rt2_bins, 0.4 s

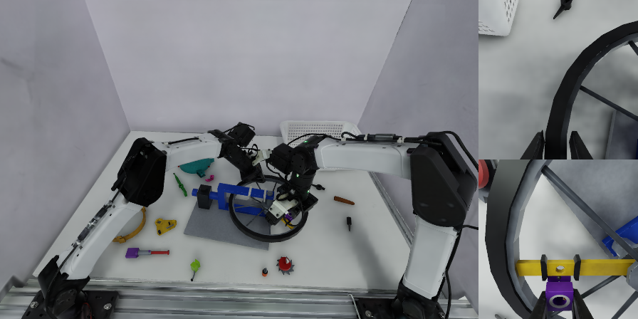R 251 -158 81, 0 0 -100, 77 64 0, 22. L 411 -74 68, 10 -64 -76, -99 -14 -1, 19. Camera -174 11 666, 75 0 -66, 2 -100 2

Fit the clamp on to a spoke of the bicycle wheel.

0 123 134 128 128 128 128 255 128 128 128 128 128 128 221
